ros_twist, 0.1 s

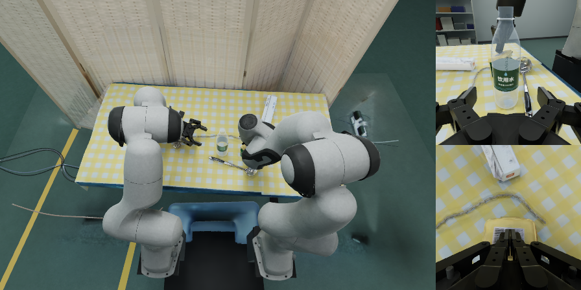R 442 -162 110, 22 -19 -96, -63 -78 1, 1. L 483 84 115, -26 -93 -26, -96 27 0, 85. Camera -139 26 1145, 49 -1 -87, 1 -100 3

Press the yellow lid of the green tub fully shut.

right_twist: {linear: {x: -0.017, y: 0.003, z: -0.022}, angular: {x: 0.00, y: 0.00, z: 0.00}}
right_gripper: {position: 0.000}
left_twist: {linear: {x: 0.000, y: 0.000, z: 0.000}, angular: {x: 0.00, y: 0.00, z: 0.00}}
left_gripper: {position: 0.085}
